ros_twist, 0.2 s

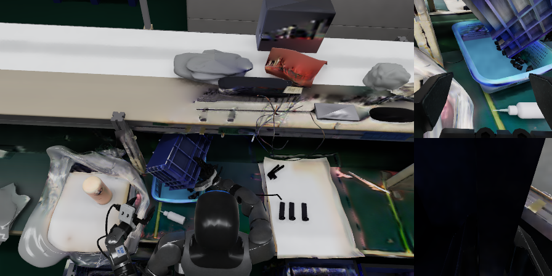R 325 83 219, 33 62 71, -16 -70 69, 16. L 161 270 151, 88 -39 -28, -38 -92 6, 81. Camera -121 44 1081, 54 0 -84, 3 -100 3

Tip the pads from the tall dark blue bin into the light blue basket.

right_twist: {linear: {x: 0.008, y: -0.038, z: 0.030}, angular: {x: -0.79, y: 0.02, z: 0.38}}
right_gripper: {position: 0.000}
left_twist: {linear: {x: 0.000, y: 0.000, z: 0.000}, angular: {x: 0.00, y: 0.00, z: 0.00}}
left_gripper: {position: 0.082}
